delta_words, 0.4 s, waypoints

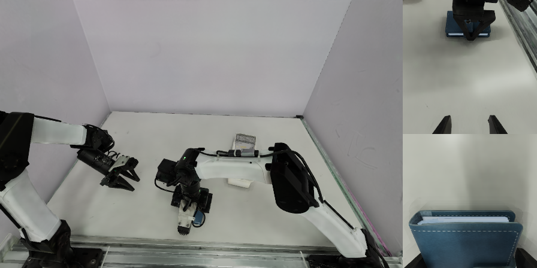R -18 643 362, 4 100 8, -97 2 22, 81. L -226 578 413, 75 64 -17, -23 0 -97, 36. Camera 664, 1 65 76, 100 -2 0

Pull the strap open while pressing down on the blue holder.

R left 2 up 19 away 2 tipaway 1 tipleft 1 open 13 L tipaway 0 close 1
